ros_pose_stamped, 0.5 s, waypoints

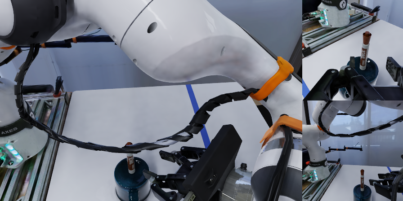R 394 -212 206, -68 62 -39, 68 74 -1, 56. Camera 357 -480 650, 7 73 -68, 100 -10 0
pose: {position: {x: 0.3941, y: -0.2121, z: 0.2060}, orientation: {x: -0.305, y: -0.777, z: -0.198, w: 0.514}}
gripper: {position: 0.0564}

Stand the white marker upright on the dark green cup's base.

pose: {position: {x: 0.4015, y: -0.2182, z: 0.1977}, orientation: {x: -0.304, y: -0.774, z: -0.201, w: 0.518}}
gripper: {position: 0.0563}
